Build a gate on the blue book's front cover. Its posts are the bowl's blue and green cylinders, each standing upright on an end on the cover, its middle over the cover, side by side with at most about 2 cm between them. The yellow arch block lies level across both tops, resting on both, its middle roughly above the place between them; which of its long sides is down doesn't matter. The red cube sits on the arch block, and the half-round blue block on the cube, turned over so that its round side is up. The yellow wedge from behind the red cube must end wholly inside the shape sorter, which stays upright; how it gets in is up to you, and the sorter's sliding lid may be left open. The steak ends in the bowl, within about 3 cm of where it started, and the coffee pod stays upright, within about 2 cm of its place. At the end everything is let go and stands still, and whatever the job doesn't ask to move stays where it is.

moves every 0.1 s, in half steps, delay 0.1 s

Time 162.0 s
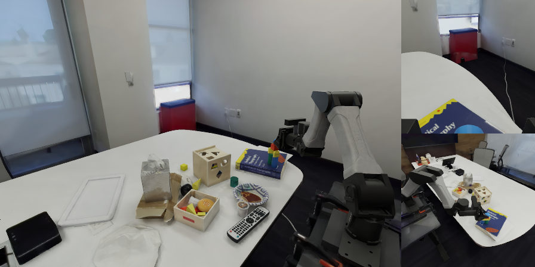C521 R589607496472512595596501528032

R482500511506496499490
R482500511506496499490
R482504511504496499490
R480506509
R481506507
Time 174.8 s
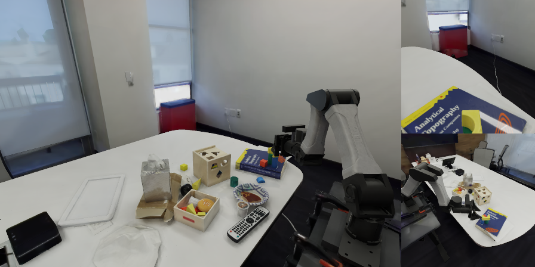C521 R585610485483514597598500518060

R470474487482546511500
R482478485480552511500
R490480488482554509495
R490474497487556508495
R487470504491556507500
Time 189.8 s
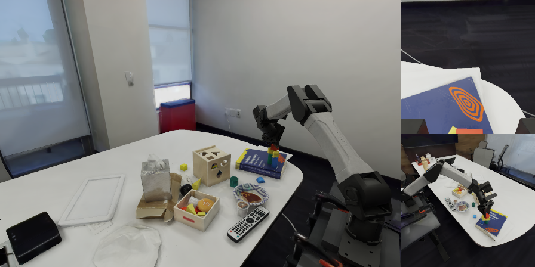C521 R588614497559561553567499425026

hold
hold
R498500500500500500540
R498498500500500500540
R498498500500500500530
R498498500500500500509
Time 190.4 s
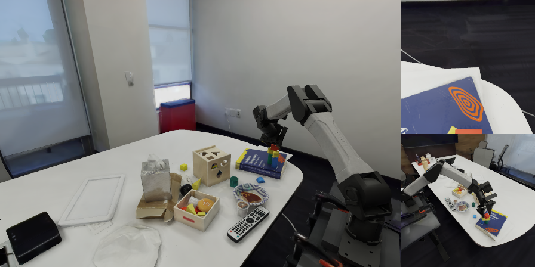C521 R588614497559561553567499425062

hold
hold
R479472489502500500500
R459446478506500501500
R447458464504506503500
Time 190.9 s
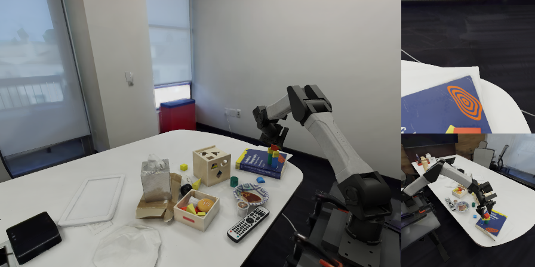C521 R588615495560562551567497425067

R428462465505512505500
R422476466507518507500
R443470489515516508500
R445476504521524511500
R444492496517530511500
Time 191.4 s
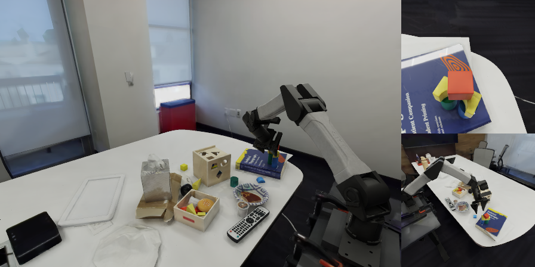C521 R577617483561567542563490423067

R437506490516532513500
R421520486518534515481
R414518481517536519481
R420508494521534519494
R418508496521536521506
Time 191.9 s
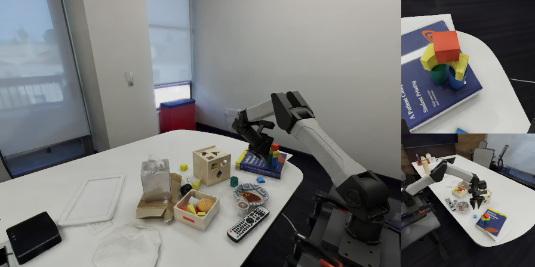C521 R567621475565570528549489413045

R418514492519536523500
R426518493519532521500
R448532498515526519500
R471534506512520514500
R487534508510516512500
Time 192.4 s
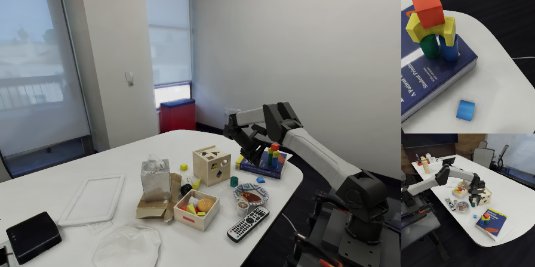C521 R557626471564574520534497406047

R493528507507512507500
R495520505505508507500
R497520508505506505500
R499518508505504505500
R505518505
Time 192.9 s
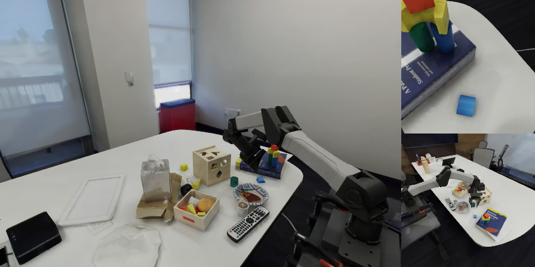C521 R556631471563576519530499405047

R510520502
R509514505
R507510507
R503506505
R502506502
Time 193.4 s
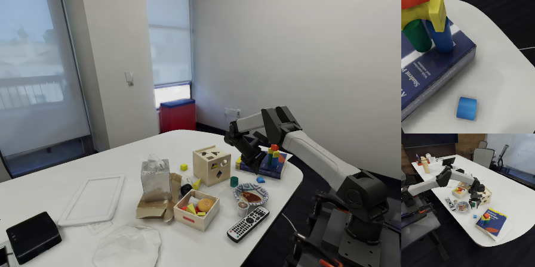C521 R558634471563576519529500404047

R500506500
R500504502
hold
R499500504
R499500504
hold
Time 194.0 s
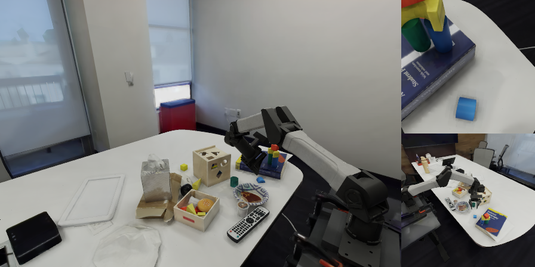C521 R558635471562576519528500404047

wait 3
R507506505
R515510510502498500500
R523522506
R529532494495496495500
R525524494495496495500
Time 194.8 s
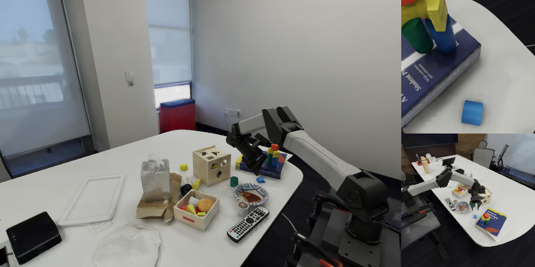C521 R560638474561576520528503404047

R520516499494496497500
R520516499495496495500
R522520499
R522524499
R523524495
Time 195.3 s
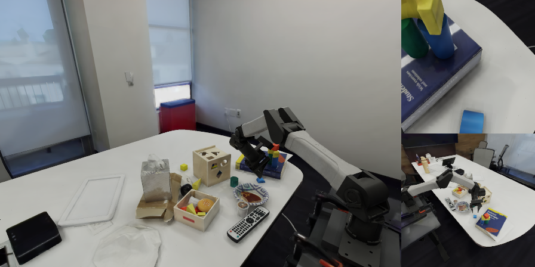C521 R563642475561577520528503404047

R517518493495498495500
R518518491495498495500
R515518492497498495500
R517518495497498495500
R519518493495498495500
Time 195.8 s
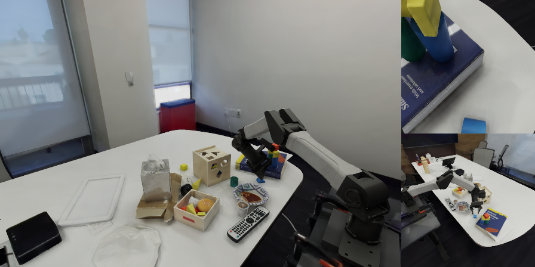C521 R565645476561577521528503404047

R519518495495498495500
R519518495495498495500
R513514494497498495500
R509506495
R505502495
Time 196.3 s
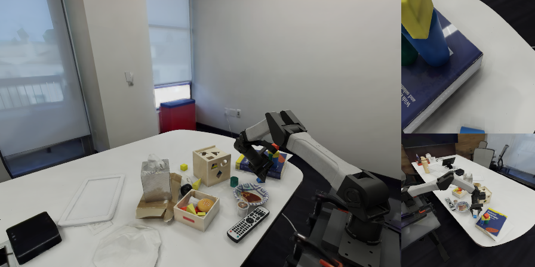C521 R568648476561577520528502404047

R505500493
R505498495
R505498495
R505498497
R502496498
R502496500
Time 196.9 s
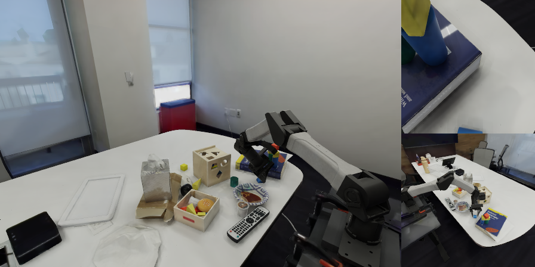C521 R568648475562577519529501404047

R502496500
hold
hold
R498496502
R497496504
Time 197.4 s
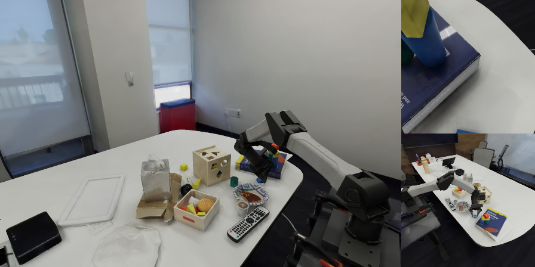C521 R569649475563576519529500404047

R497496504500500502469
R499496504500500502469
R497496506502500502483
R495496505502500502489
R497496504502500502489
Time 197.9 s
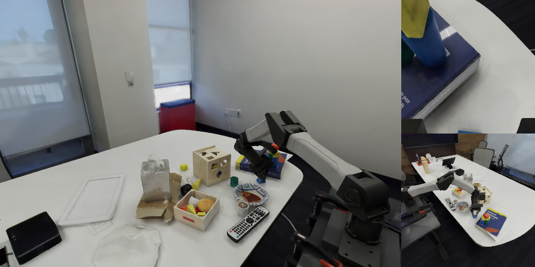C521 R569649475563576519529500404027

R497496504502500502489
R473458504504500503490
R450422507508498503490
R434382508513500506490
R413350513519500509490
R426370523523502510490
R448362535524498512490
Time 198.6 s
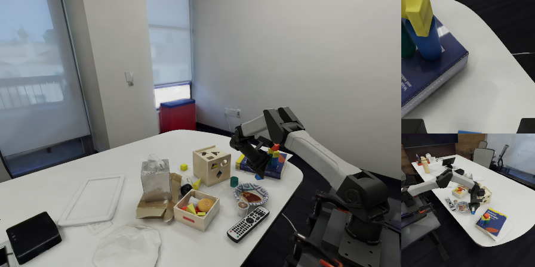C521 R563637470564575516531494405027

R480358525517496509490
R512350528511482506490
R528340543511468506490
R550338542508458501490
R570348533501452496490
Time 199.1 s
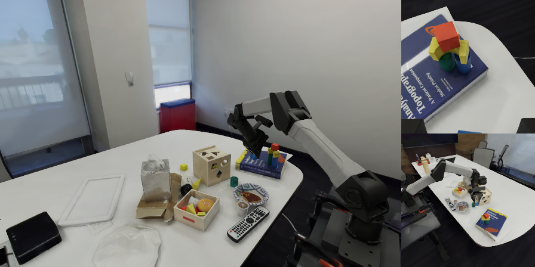C521 R560612477558575530540506409027

R575388524495448493490
R570422517489444492490
R556462506483446491490
R542486502481450491490
R528496500483458493490
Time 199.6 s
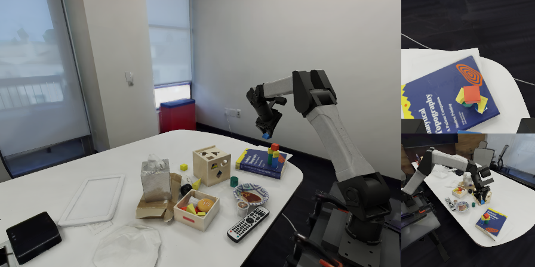C521 R575593486549573547564507423027

R518494499486464496490
R514486502492472499490
R512484502496478501490
R512482504498480502490
R514482502500482502490
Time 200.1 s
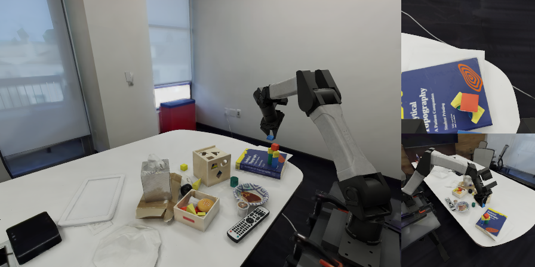C521 R579596487543576549577499436027

R514480504500482502490
R512478502500486502490
R506476501502490502490
R500476500504494503490
R496476499506496503490
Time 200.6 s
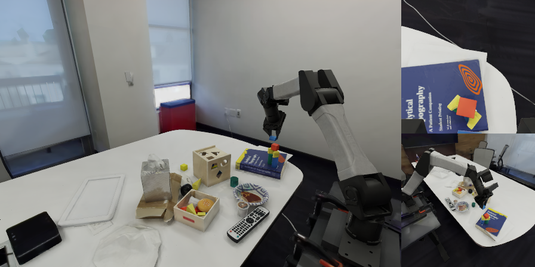C521 R582597488539577550581497442027

R498476500506498503490
R498474498506498503490
R498476500
R498484500
R500496500
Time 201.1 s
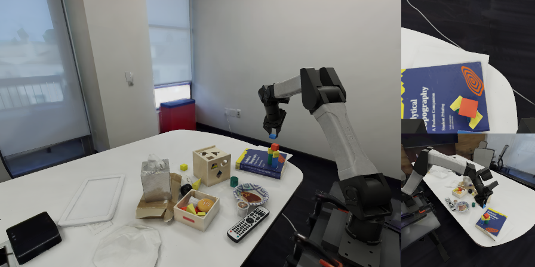C521 R581594488538576553582499443027

R500506498
R500508498
R502506498
R500506498
R500506500
R502502502
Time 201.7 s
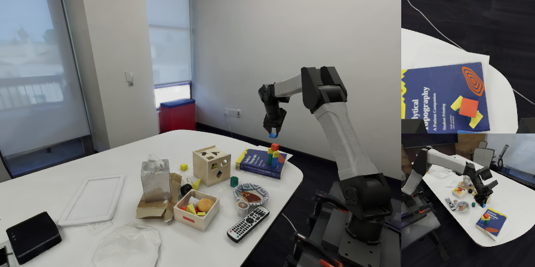C521 R581593488537576553582499443027

hold
R511510518
R519520533
R529526547
R531538549
R523544532494498499490
R514548524492498499490
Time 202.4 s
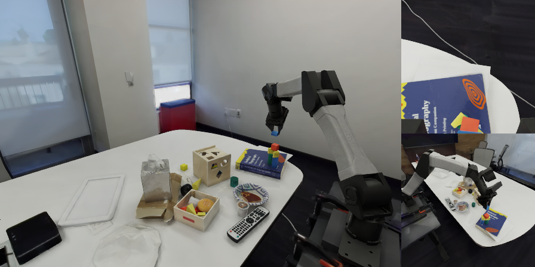C521 R586594494538575555581501442027

R507544521494496499490
R505540523
R506540515
R504540513
R503538509
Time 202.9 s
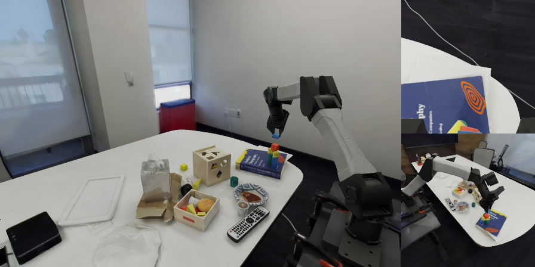C521 R589598497537576554582500443027

R499544504
R500552500494500501490
R501558496492500501490
R501560492488500500490
R502558490488500498490
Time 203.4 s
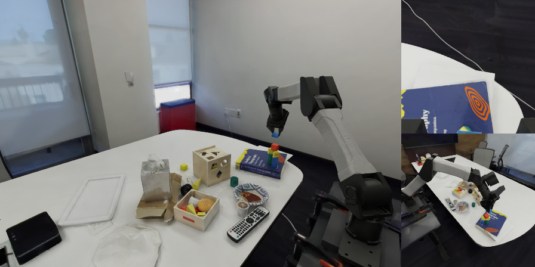C521 R589597499537574557582503443027

R501554492490500498490
R501548492490500498490
R501548492490500498490
R501548492490500498490
R501542492492500499490
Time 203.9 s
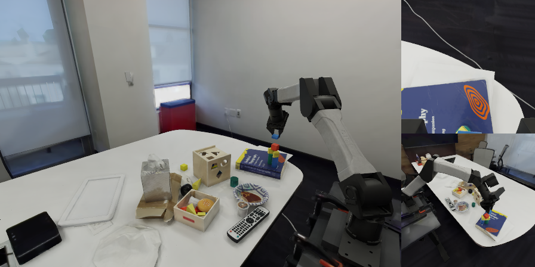C521 R589600499537575555582502443027

R501526494
R500508498
hold
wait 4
R496504499
R492508499
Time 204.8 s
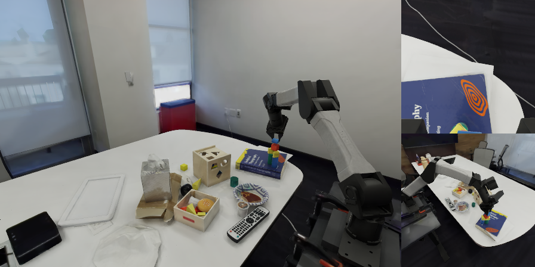C521 R589604498537576553582500443027

R494514497
R497516493
R499516494
R499514496
R498504498
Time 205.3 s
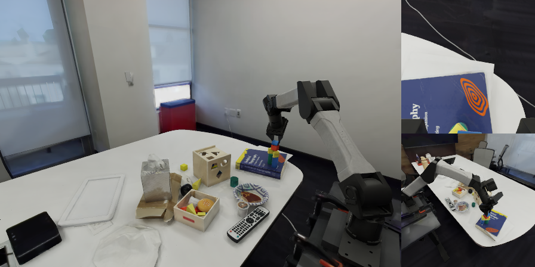C521 R589607497537576553582500443027

R496502499
R496502497
R496502497
R498502498
hold
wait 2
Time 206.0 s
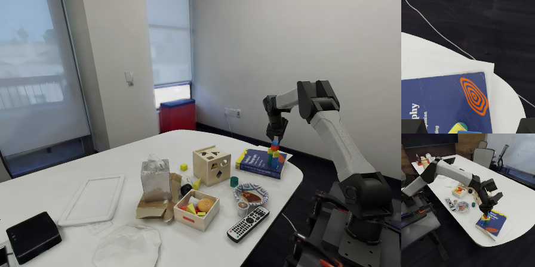C521 R589608497537576553582500443027

hold
R500500500500502500540
R500500500500502500540
R500498500500502500531
R500498500500502500509
hold
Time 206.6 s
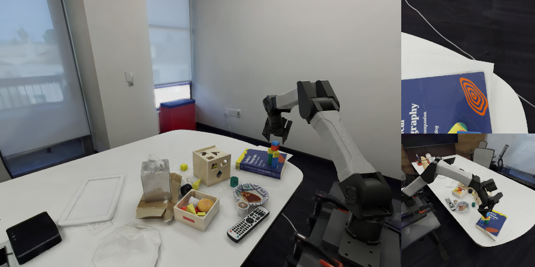C521 R589608497537576553582500443068

hold
R497456504504500501500
R497412508508500501500
R476366509512490502500
R456328509520482501500
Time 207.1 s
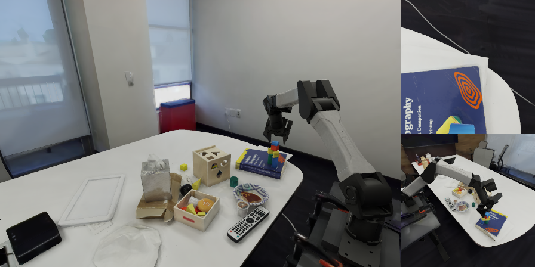C521 R589606494538579549582496443066

R458350510520482503500
R425344501526468504500
R401346489526456504500
R418380483518462503460
R415410477512460502460
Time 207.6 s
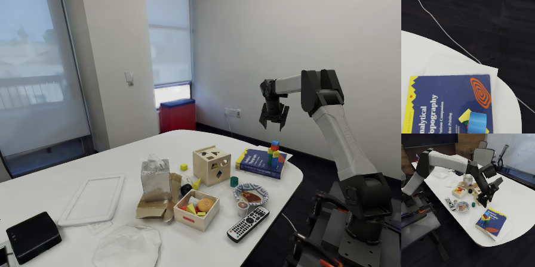C521 R580586494531574559588501452059

R419442472506460501460
R426458467502462500470
R416456465504458501492
R408446466508454503500
R416440469508458503500
